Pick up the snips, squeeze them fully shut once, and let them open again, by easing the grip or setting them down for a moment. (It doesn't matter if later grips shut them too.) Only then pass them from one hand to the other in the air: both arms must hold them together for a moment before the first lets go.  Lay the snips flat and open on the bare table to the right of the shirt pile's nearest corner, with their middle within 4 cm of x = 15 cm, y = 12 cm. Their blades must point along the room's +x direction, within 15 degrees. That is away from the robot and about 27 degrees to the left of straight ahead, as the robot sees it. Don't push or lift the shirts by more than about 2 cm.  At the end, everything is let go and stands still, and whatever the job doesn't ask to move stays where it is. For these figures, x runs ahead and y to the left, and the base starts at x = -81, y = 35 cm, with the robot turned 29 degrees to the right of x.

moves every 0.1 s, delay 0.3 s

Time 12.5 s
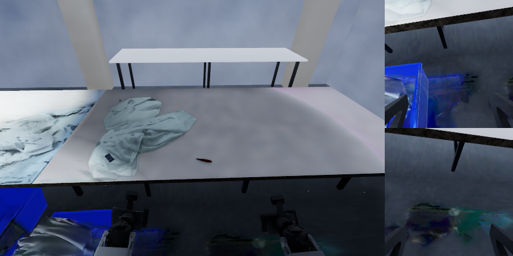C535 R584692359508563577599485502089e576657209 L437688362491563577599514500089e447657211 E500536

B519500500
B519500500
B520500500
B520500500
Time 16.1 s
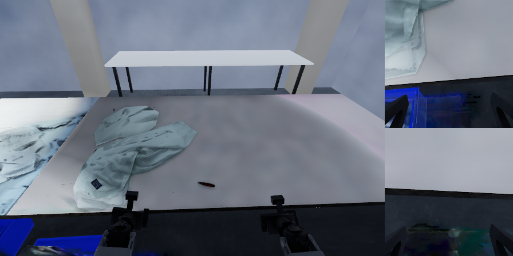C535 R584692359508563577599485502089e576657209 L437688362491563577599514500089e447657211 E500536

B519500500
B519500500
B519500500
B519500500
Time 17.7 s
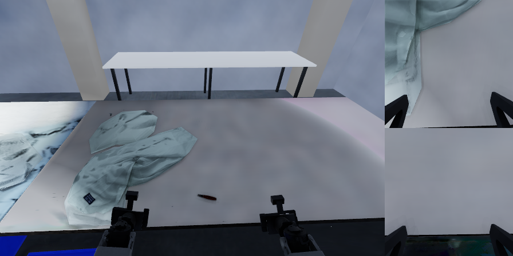C535 R584692359508563577599485502089e576657209 L437688362491563577599514500089e447657211 E500536

B519500500
B519500500
B519500500
B519500500
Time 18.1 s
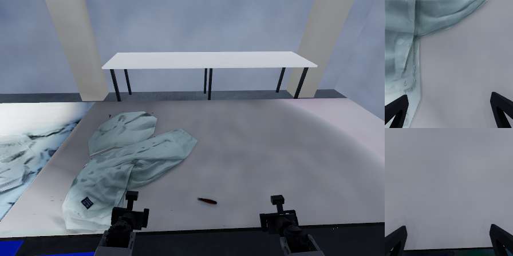C535 R584692359508563577599485502089e576657209 L437688362491563577599514500089e447657211 E500536

B520500500
B520500500
B520500500
B520500500
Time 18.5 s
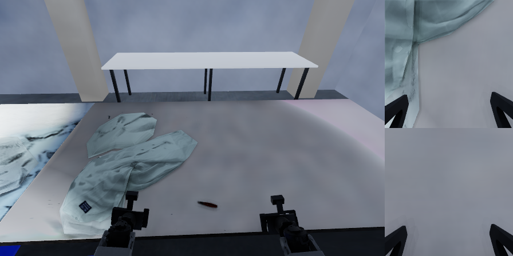C535 R584692359508563577599485502089e576657209 L437688362491563577599514500089e447657211 E500536

B514500500
B509500500
hold
hold
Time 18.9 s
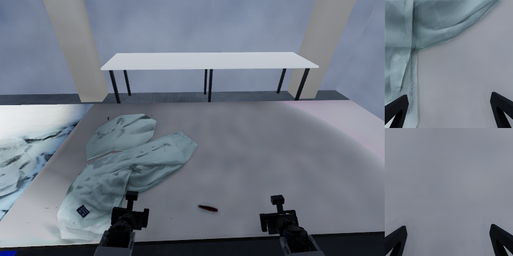C535 R584692359508563577599485502089e576657208 L437688362491563577599514500089e447657210 E500536

hold
hold
R486498503498492500469
R472497506497485500469
R468495509496481499482
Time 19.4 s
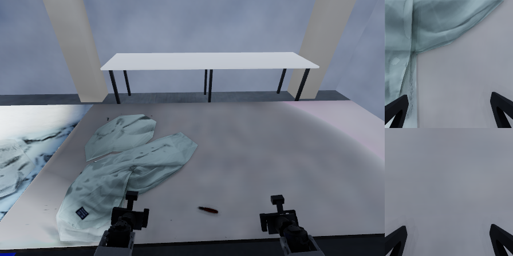C535 R584691359508563577599485502089e577657209 L437688362491563577599514500089e447657211 E500536

R476493510497482498500
R477493511497483498500
R475494510496483498500
R472495510496482499500
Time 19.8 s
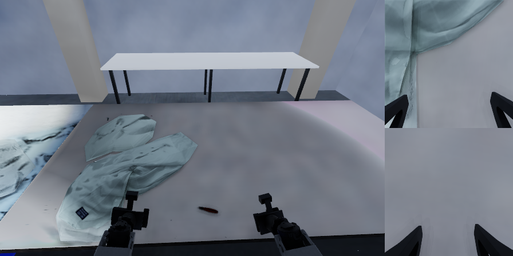C535 R570692361490567574596488524057e584656212 L437688362491563577599514500089e447657211 E500536

R473494511497482499500
R476495512497482498500
R476495513497482498500
R475494514497482498500
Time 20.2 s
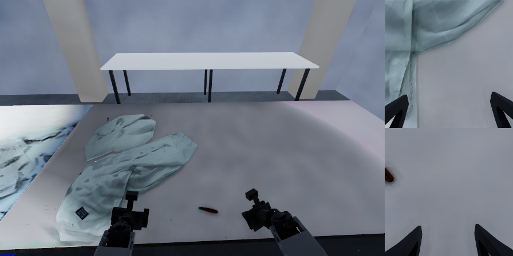C535 R555691363470571563585490552057e595653223 L437688362491563577599514500089e447657211 E500536

R474493514498483499500
R474495514498483499500
R474497514497482499500
R473498513497482499500
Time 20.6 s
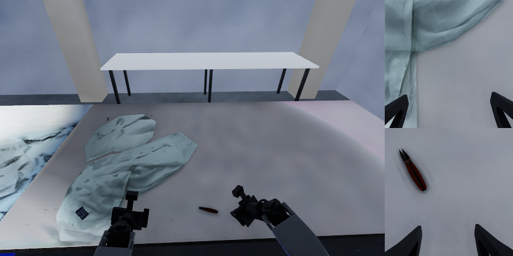C535 R544692365457575550570493571057e601649235 L437688362491563577599514500089e447657211 E500536

R473496515498483499500
R472498515498483499500
R471500514497482500500
R470502513498487500500
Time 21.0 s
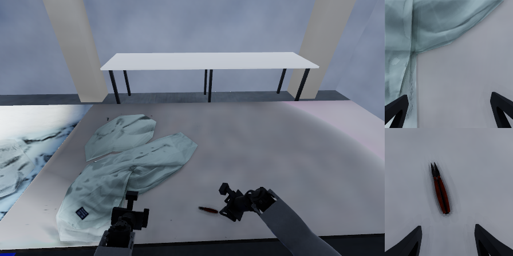C535 R531693368446577533549497587057e601644250 L437688362491563577599514500089e447657211 E500536

R474502513499493500500
R478503508500495500500
R484508504499497500500
R488508502
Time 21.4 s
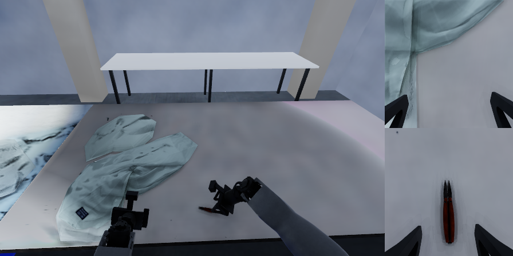C535 R521695372441579518530500596057e597639263 L437688362491563577599514500089e447657211 E500536

R490506502
R491504501
R494501503
R495502503
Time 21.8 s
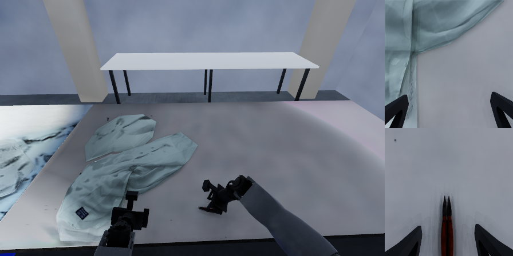C535 R515699373440579515526502596057e591638267 L437688362491563577599514500089e447657211 E500536

R496504502
R496505501
R496504501
R497501501
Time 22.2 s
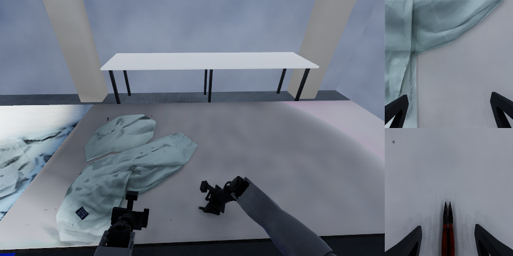C535 R513700374440579515526502596057e588638268 L437688362491563577599514500089e447657211 E500536

R498499501
R499498501
R499498501
R499498501
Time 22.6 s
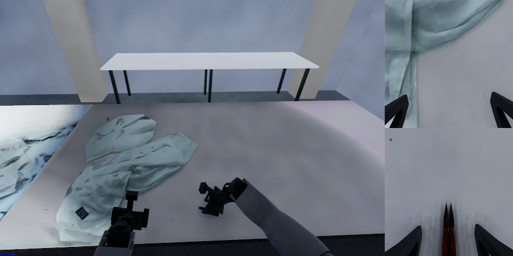C535 R512702374440579515526502596057e587638268 L437688362491563577599514500089e447657211 E500536

R499498501
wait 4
R503501499
R506503497
R508506497
R507509497501500500500
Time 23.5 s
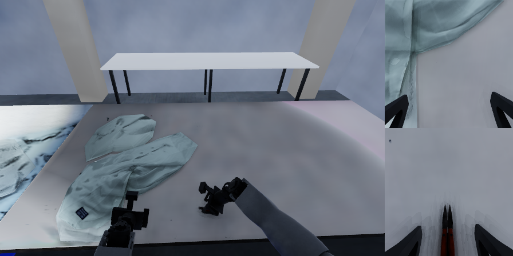C535 R512702374440579515526501597057e587638268 L437688362491563577599514500089e447657211 E500536

R505510497
R505509498
R504507499
R502505500
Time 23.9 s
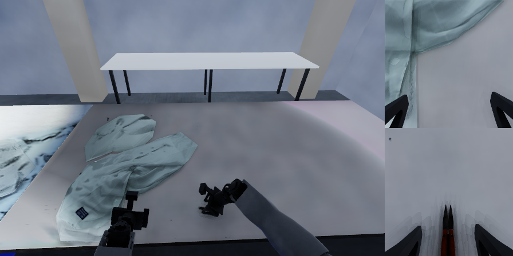C535 R512704374439578516525500597057e587639268 L437688362491563577599514500089e447657211 E500536

R501502499499500500460
R501500500499500500460
R503501501500500499465
R503501502501501499485
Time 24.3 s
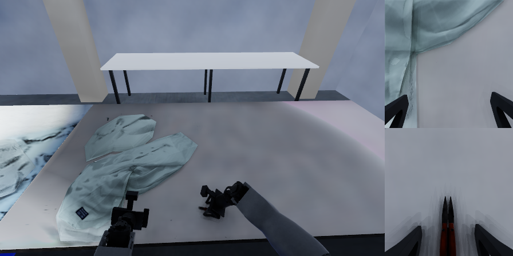C535 R514706374439578516525500597050e587639267 L437688362491563577599514500089e447657211 E500536

R503501500500501499493
R503501500500501499494
R502500500500500500494
R501493500
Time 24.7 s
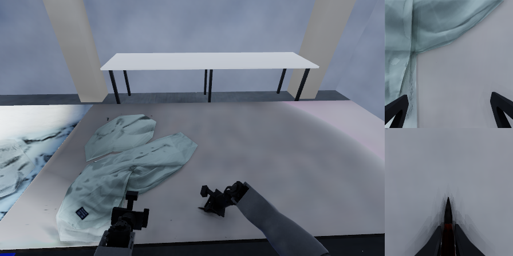C535 R514706374439578515525501597015e587639267 L437688362491563577599514500089e447657211 E500536

R501488500
R499475499500504500490
R500464500500508500490
R501474500500505501490
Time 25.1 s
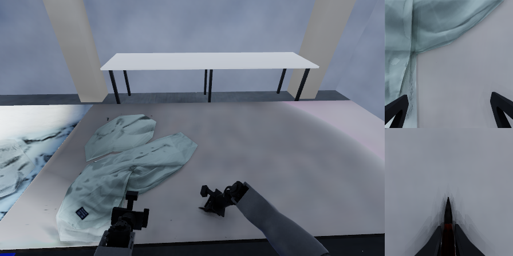C535 R514706374440578515525500597015e587639267 L437688362491563577599514500089e447657211 E500536

R501491498
R501500497
R500500497
R499498498
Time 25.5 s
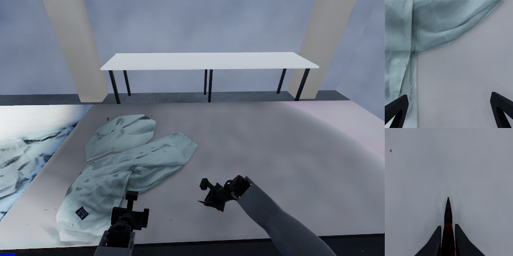C535 R514696375441578520532499595015e590640265 L437688362491563577599514500089e447657211 E500536

R499498499
R500498500
R500498500
hold
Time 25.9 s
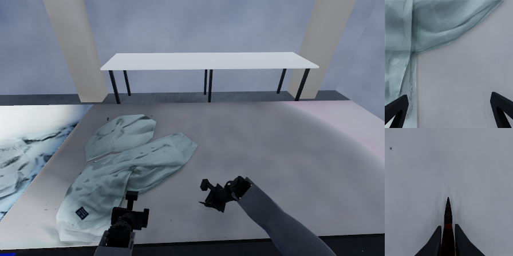C535 R514696374441579520532500595015e590640265 L437688362491563577599514500089e447657211 E500536

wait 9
R500508500500503499490
R500517500500506499490
R499521498500506500490
R497520495499505500490
R496512496
R496506499
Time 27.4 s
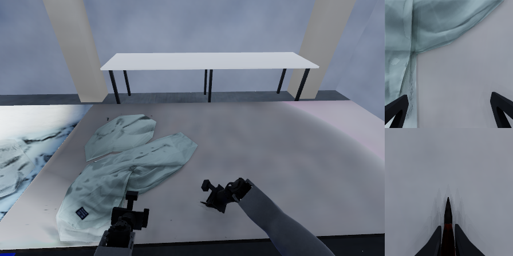C535 R516700375443579524537499593015e589640264 L437688362491563577599514500089e447657211 E500536

R498503502
R499502503
R498500502500500500521
R499499501500500500521
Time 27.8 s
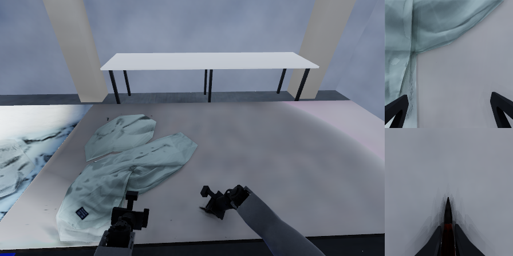C535 R515706373444579524540501592015e587642262 L437688362491563577599514500089e447657211 E500536

R499499500500500500517
hold
hold
hold
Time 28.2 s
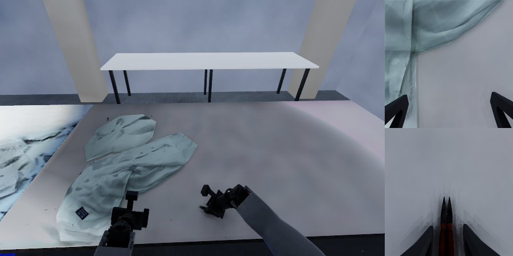C535 R515706374444579525540500592034e586642262 L437688362491563577599514500089e447657211 E500536

hold
R500498499496500490500
R502498499492500481500
R503497500490500476500
R504496503490500477500
R503495504495500486500
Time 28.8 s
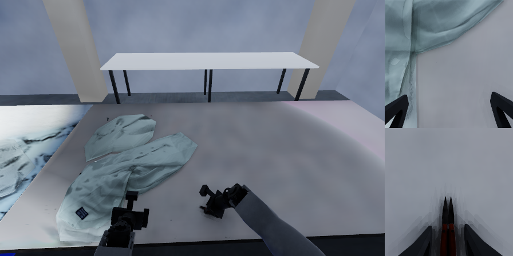C535 R515706373454587520540500592035e585640266 L437688362491563577599514500089e447657211 E500536

R502495505499501496500
hold
R505504498
R504502499
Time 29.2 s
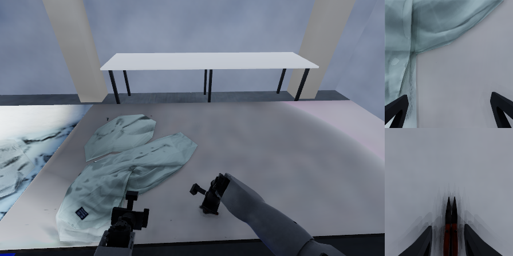C535 R514705374472595512539500592035e582635274 L437688362491563577599514500089e447657211 E500536

R502499500
R501499500
R501499501
hold
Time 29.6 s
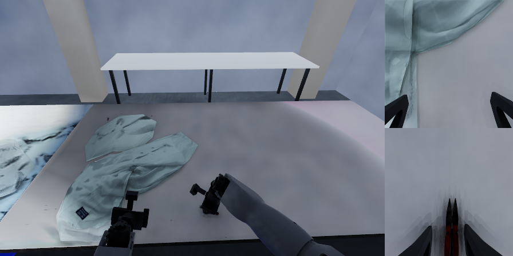C535 R515706373473596511540500592035e582635274 L437688362491563577599514500089e447657211 E500536

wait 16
R503501500
R506503501500502500500
R505502501500502500473
R503502499500501499473
R501501498500500499486
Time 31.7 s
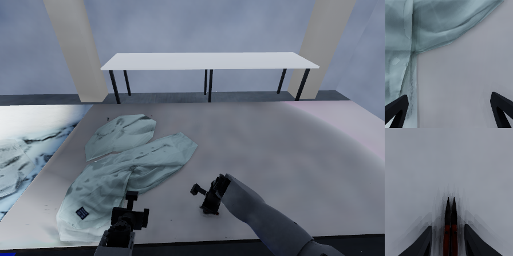C535 R515706374472595512540500592035e582635274 L437688362491563577599514500089e447657211 E500536

R500500498500500500494
R500500498499500500494
R501501498499500500494
R500493500503501507490 L511496499503501501478
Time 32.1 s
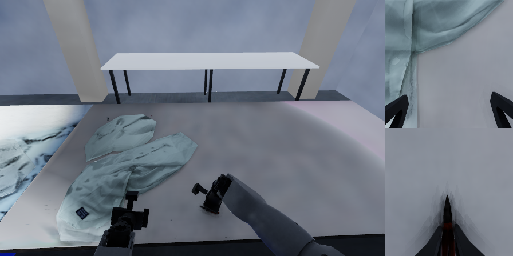C535 R516707374472595512541500591014e582635274 L437688362491563577599514500089e447657211 E500536

R500485500506502514490 L522493498507502503478
R502485498508505521490 L540489496512503504490
R504488497508508524490 L554490493515504505500
R501489494506510525490 L559492491516504505500
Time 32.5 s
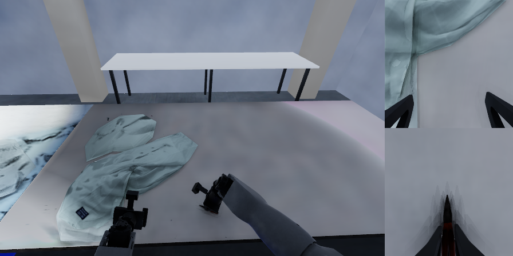C535 R515704375466593515542500591014e583637271 L439686363490560580599516500072e448657210 E500536

R498488493505510525490 L558490492516504505500
R496482496504511525490 L555488494516504505500
R495476499503513525490 L553487496516504505500
R494470503501515525490 L553490497515504506500
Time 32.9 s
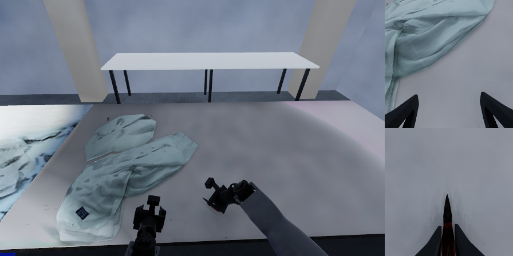C535 R518698376441575532553506585014e586644258 L460681361491540591597524499067e455657204 E500536

R494467505499516524490 L554490498515504506500
R496463508496519520490 L556489500516504505500
R497460510493521517490 L555488502516504505500
R496456513492523513490 L555485507517504506500e507500523
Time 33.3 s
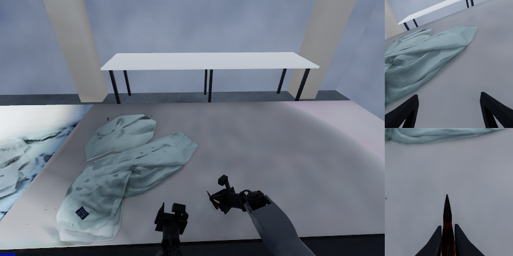C535 R520688378428551548565523572014e581650246 L481676360494516599594533501067e461657201 E500536

R496454516492524509490 L555483510517504506500e506500531
R498452519492525505490 L552484518517504506500
R499450521492527503490 L547486524517504506500
R500457519495523502490 L533490528513503505500
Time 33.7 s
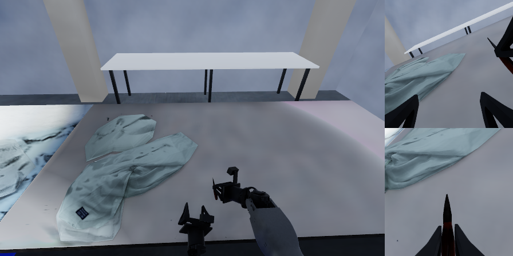C535 R524675383439543566579542545014e566653240 L505672359499493600592540504067e466657205 E500536

R500462517496520501490e466489509 L521490528509502503500
R496473510498512501490e487494507 L508493517505501501500e501496524
R495483504 L502496507e496498511
R506495502 L500497501
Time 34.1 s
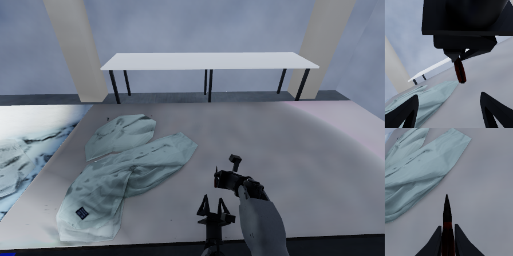C535 R525662390461549578587546515014e547651240 L521669367506473596588546508067e470657220 E500536

R505501501
hold
hold
R500497501
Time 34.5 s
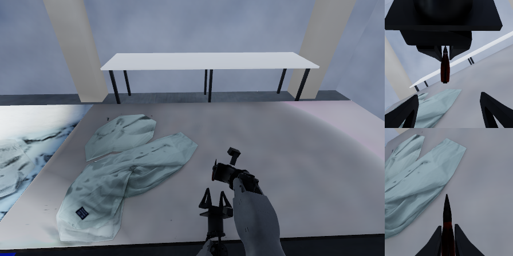C535 R524656392465549580587548510014e543650242 L522666371506469595588546509067e471656226 E500536

R500497500
hold
L499496509499499500488
R500498500 L500493517498498500488
L501491519497498500494
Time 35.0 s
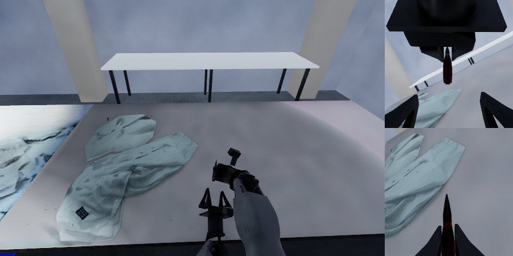C535 R524657392465549580587548509014e544650242 L522666371506469595588546510067e471656226 E500536

L502488518
L503487516e498496517
L503490513e495496516
L501493510
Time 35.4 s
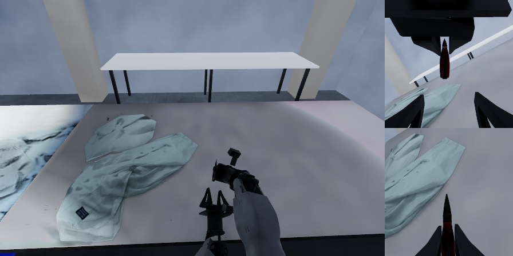C535 R524657392465549580587548509014e544650242 L522668374505473596588547509054e471655228 E500536

L498495509
L498497510
L499496509
L500493508
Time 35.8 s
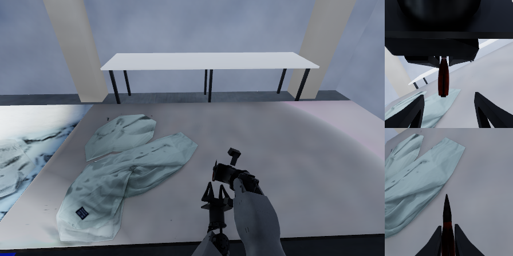C535 R524657392465549580587548509014e544650242 L523665378505472596588546509054e471655233 E500536

L501493507
L501496505500500501460e496497507
L501496504500500500460e495498506
L500495503500500500467
